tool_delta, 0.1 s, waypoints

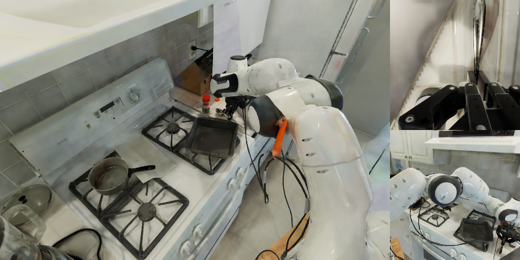R 181 761 852, 1 100 1, -67 1 -75, 6. Camera 786, -1 71 71, 100 1 0

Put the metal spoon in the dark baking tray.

R519507419499500487494
